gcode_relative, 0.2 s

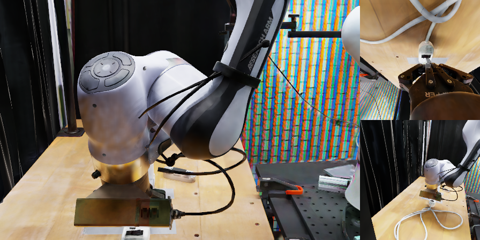R 496 94 59, 1 -41 -91, 100 3 -1, 0. Camera 390 681 468, 3 -94 -34, -100 -3 0

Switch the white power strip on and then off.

G91 G1 X-3.5 Y-0.4 Z-5.7
